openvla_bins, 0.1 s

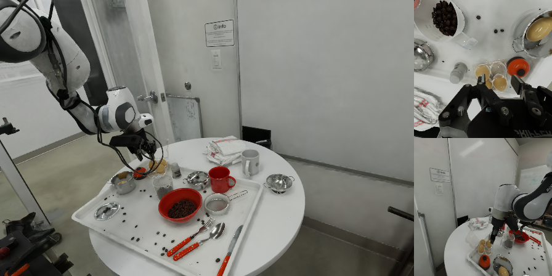R -275 94 973, 17 81 56, -96 1 28, 53. Camera 610, -11 -89 -44

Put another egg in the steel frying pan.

133 127 131 123 121 127 160
